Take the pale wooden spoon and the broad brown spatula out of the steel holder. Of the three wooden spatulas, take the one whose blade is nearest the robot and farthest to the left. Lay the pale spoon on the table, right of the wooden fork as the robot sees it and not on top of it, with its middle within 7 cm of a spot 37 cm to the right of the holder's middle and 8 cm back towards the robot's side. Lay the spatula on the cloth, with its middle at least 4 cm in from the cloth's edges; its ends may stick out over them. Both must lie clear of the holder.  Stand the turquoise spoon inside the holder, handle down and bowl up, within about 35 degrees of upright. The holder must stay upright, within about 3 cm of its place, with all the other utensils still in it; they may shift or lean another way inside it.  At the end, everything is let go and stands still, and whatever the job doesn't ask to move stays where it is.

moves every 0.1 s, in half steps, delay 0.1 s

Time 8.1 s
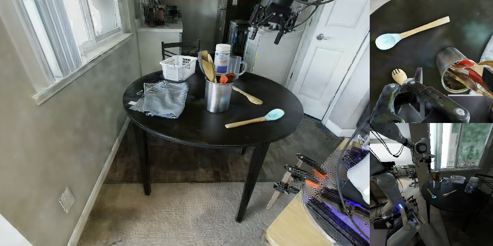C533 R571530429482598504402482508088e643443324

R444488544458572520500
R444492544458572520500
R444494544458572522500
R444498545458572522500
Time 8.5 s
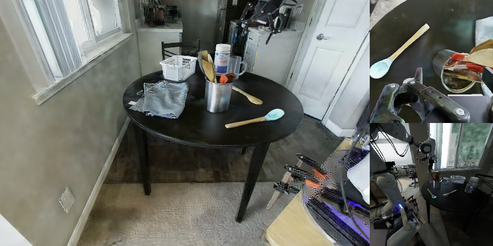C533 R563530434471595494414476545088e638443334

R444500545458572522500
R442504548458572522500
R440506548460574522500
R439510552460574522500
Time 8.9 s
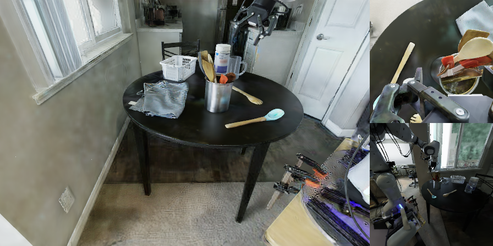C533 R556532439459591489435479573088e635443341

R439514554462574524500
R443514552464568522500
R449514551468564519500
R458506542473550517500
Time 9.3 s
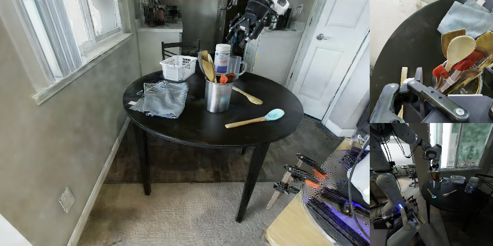C533 R548535444446584490466489593088e632444347

R465502533481538512500
R474494523487524509500
R481490516493516507500
R483488512496510504500
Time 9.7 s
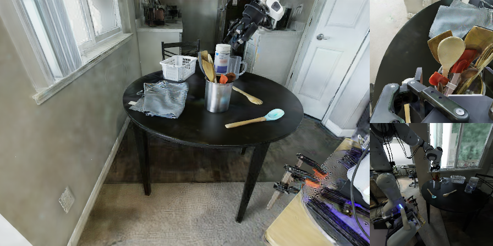C533 R545537448440580493484497599088e630445350

R487488511498506504500
R487488509498504504500
R487488507498504504500
R489492507
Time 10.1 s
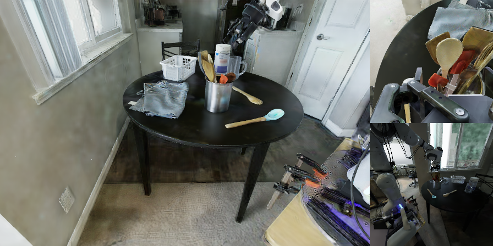C533 R545537449440580493485497599088e630445350

R492496505
R494500503
hold
hold
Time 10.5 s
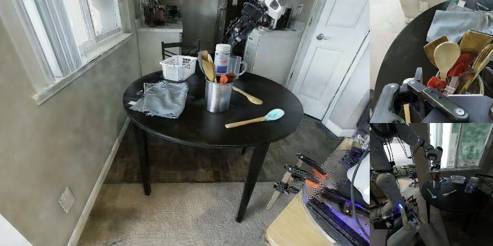C533 R543536449439579494486498599088e630445350

hold
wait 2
R488516501500502500491
R472532501500504500491
R452560501500504500493
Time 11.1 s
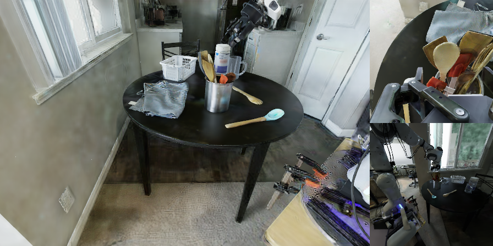C533 R543537450439579494487497599082e629446351

R438582498
R438588498
R442586498502502500500
R454566502
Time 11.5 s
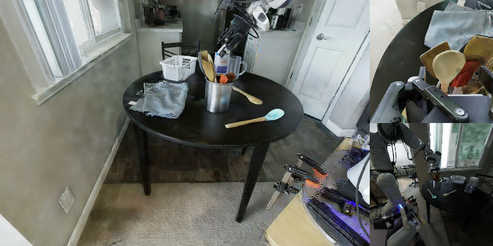C533 R533549449439579495490498600079e624448356

R466546503
R482524506
R493508507
R498500504
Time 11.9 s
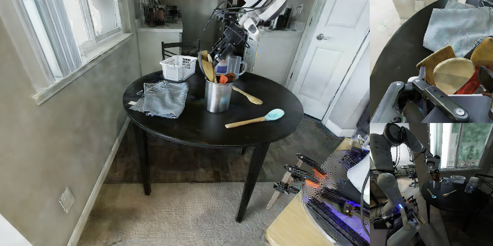C533 R529555449439579496492498600079e621450360

R500498502502494502500
R500498502502494502500
R502500500502496500460
R502500500500496500460
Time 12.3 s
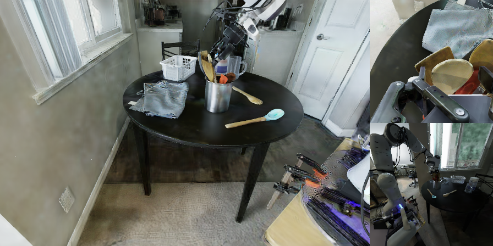C533 R528554449438579496490497599078e620450360

R502500500500498500460
R502500500500498500460
R502500498498500500460
R502500498498500500460
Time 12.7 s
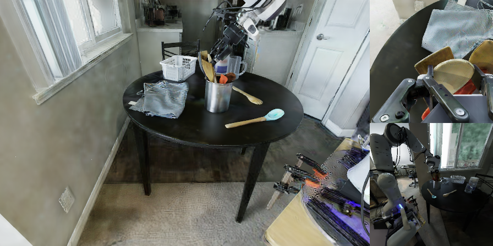C533 R528554449438579496489496599058e620450360

R502500498498500500460
R502500498
hold
hold
hold
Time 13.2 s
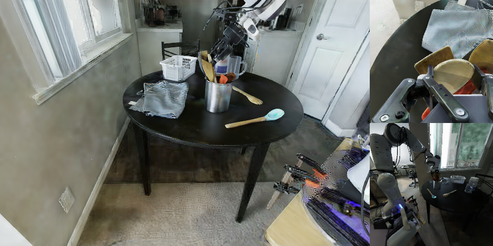C533 R528554449438579496489497599058e620450360

R496488496
R491476495
R482450496
R473428494
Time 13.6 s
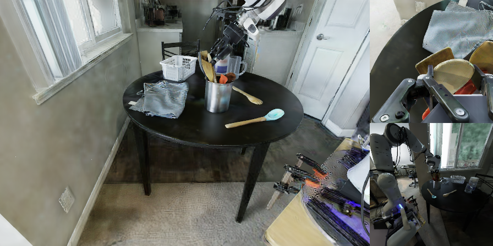C533 R528553449438578495489497599058e621450360

R463398491
R456378486
R454366484
R454360484
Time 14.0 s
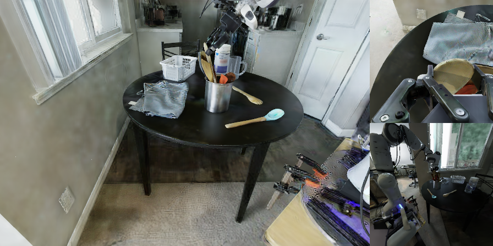C533 R522541449437577494488498599058e621449358

R454362486502502496490
R454364486501502494490
R453368488501504494490
R453368490501504494490
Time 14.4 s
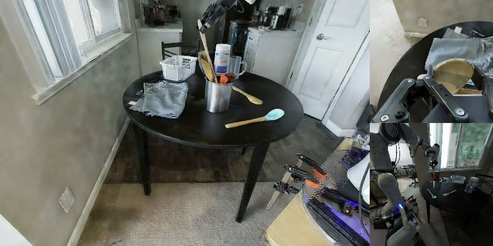C533 R515520447437577494488497599058e622448355

R451368491502504496490
R449368491502504496490
R463408495502504496490
R476446500501504494490
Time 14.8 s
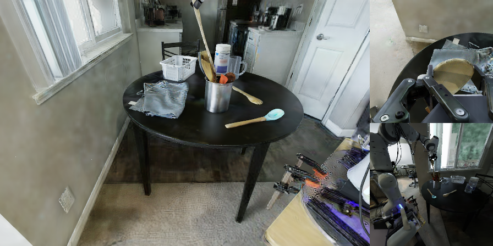C533 R508501445437577494487497599058e622448354

R486482505501504494490
R491500509501504494490
R491504507502504496490
R492500505502504496490
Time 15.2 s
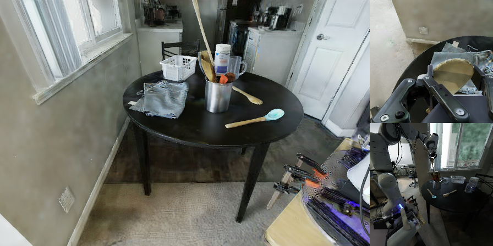C533 R506497445437578494487497599058e621448354

R492496503
R494494503
R496496502
hold
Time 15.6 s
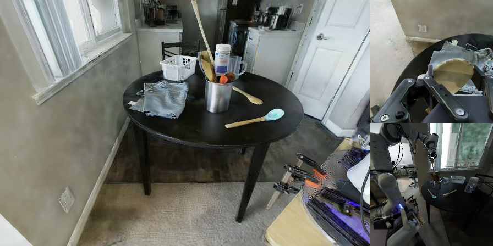C533 R506497445439579495489497599058e621448355

hold
hold
hold
hold
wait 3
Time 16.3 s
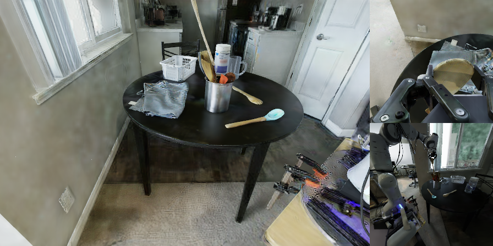C533 R505497445439579496489497599058e621448355

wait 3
R532496499504494496490
R562494498507490493490
R617490501515478485490
R664486496520470480490
R697498503526464475490
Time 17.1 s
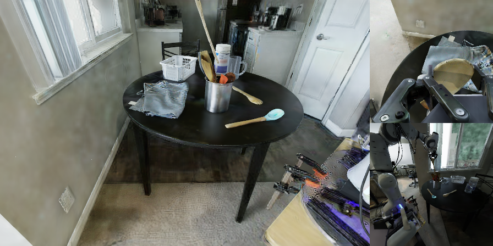C533 R512496448442581497484492598058e622448354

R712514510530462473490
R701550525532462473490
R684580539532464473490
R658610555530468477490
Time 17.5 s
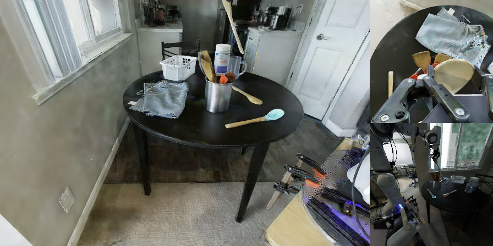C533 R543499455455589503465479591058e630445349

R633628572532472481490
R620640579532474481490
R614644582532474481490
R618646575532472479490
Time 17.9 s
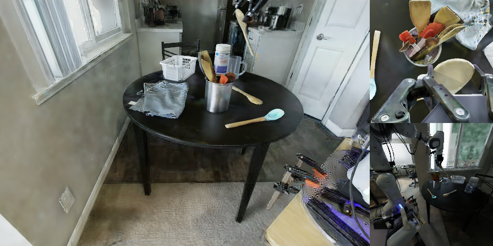C533 R561518469463592514452469582058e631445350

R623644571532470477490
R634644560532468473490
R639640549531466469490
R644640535531462467490
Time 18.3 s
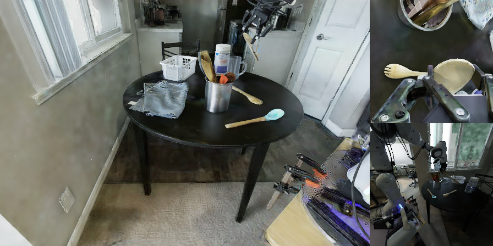C533 R577537479471593523440463571058e631446355

R647638524529458465490
R651636508526454461490
R656636497526452459490
R657632481524450456490
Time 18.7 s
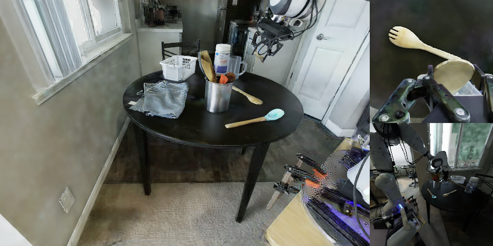C533 R600561485483593534419467549058e631449361

R658632469524446454490
R656626449522442452490
R654622433521438450490
R630634431516444456490
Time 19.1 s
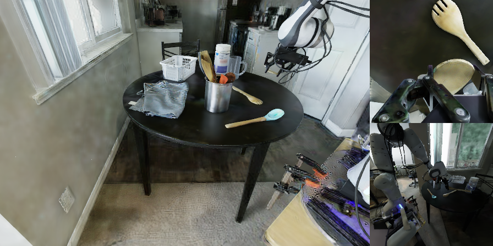C533 R623580481495590543404484523058e632452369

R604648434513450463490
R562650454506466475490
R532648475503478486490
R511620491501488492490
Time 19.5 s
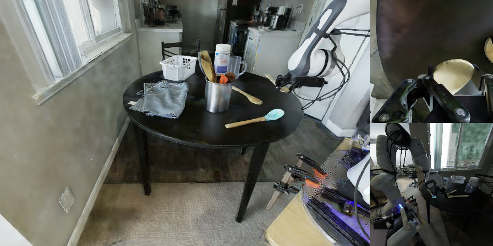C533 R635599473500589546400497506058e635458379

R504592504502492496490
R505552512502494496490
R507522513502494498490
R511504513
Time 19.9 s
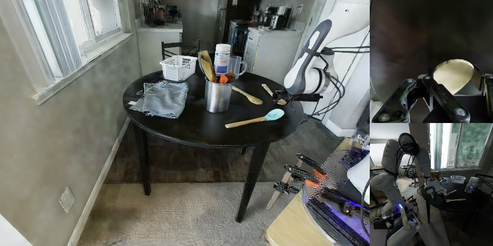C533 R634614471500589546400498503058e635468391

R511494509
R513494505
R512496503
R510496501
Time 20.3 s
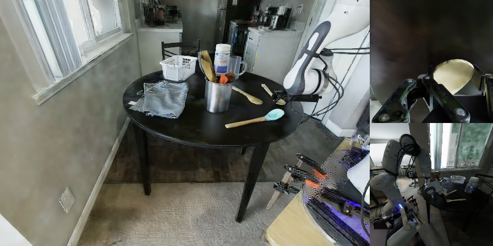C533 R635614472499589547400498502058e636469392

R506496499
R502496500
hold
hold
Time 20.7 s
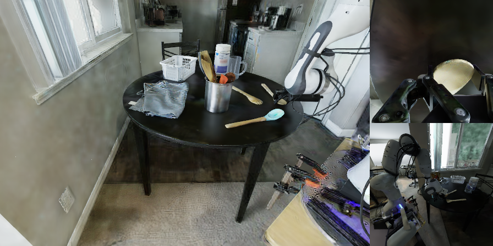C533 R636613473499588547400499501058e637469392

hold
R500498498500502500518
R502498498500502500518
R500498498500502500518
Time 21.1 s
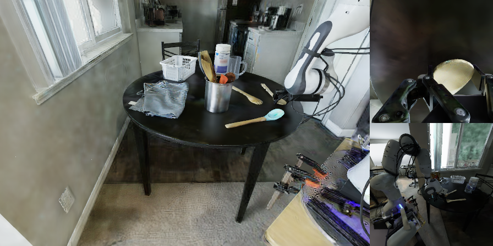C533 R636613473499588547400499501061e636469392

R502498498500502500512
hold
hold
R502502496
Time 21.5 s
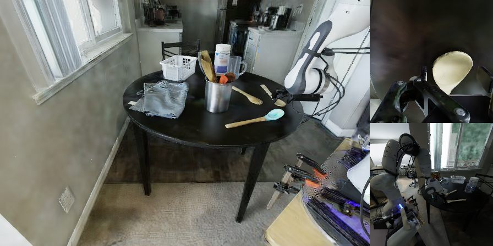C533 R635613473499588547400499501076e637468392

R502502496
R502502496
R502502496
R502502496
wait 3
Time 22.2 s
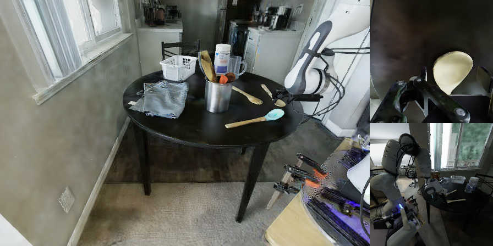C533 R636613473500588547400499501076e636468391

hold
hold
R498468500
R498438500
R490388501
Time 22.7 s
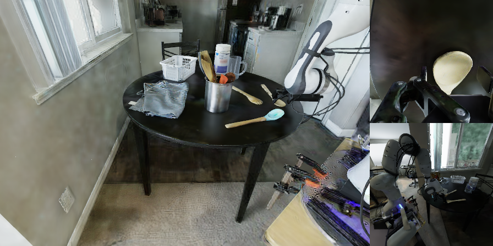C533 R636612473500588547400499502076e636467390

R482348498494502503500
R442332502487512513500
R402330505482518522500
R365342501477526528500
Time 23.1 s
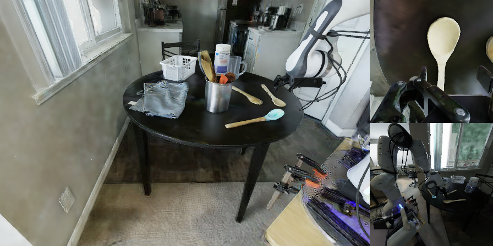C533 R632594476499589546400496505076e634457377

R348356502475528531500
R349366494473532529500
R358370489472532525500
R375368478470532519500
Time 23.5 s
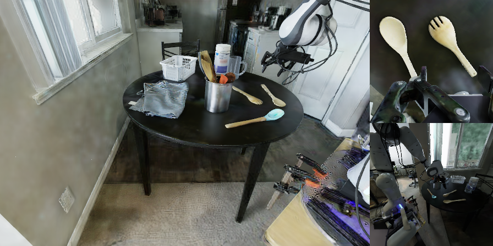C533 R608572475490593536404481521076e631448359

R384364467471530515500
R395358452471530511500
R398354441473530507500
R407354427472530505500
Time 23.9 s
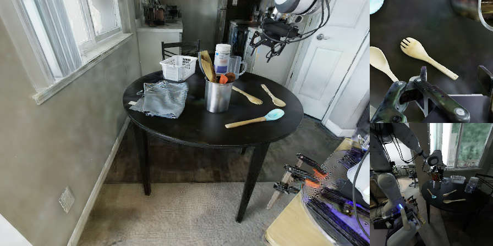C533 R588552468483596524412475539076e634445349

R412354418472528503500
R398382417472530503500
R378410421470534505500
R350464440471536509500
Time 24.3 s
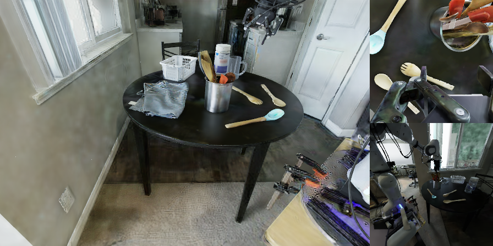C533 R569529453481597512421477557076e636443342

R329508458469536511500
R331536478471532511500
R338550491473530511500
R374544506479524508500
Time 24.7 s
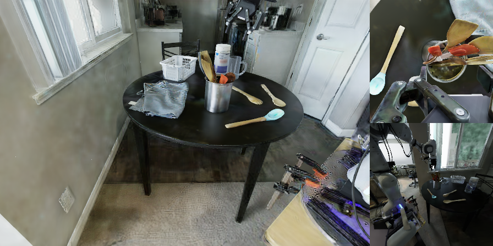C533 R544530442474596503434480572076e631444344

R401534515484520505500
R440518524490512503500
R466506527496508502500
R482500526
